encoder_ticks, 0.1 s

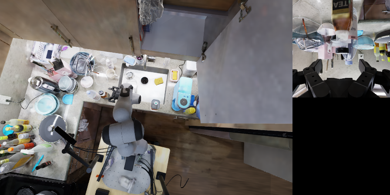R joints -6 2 25 -155 101 120 -21, 344 309 244, 4 92 -39, -100 4 0, 77. Camera 162 -82 1532, 17 4 -99, 21 -98 0
1985,2068,2335,282,3193,3415,1814,77

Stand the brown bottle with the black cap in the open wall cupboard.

1992,2103,2343,296,3212,3430,1793,77
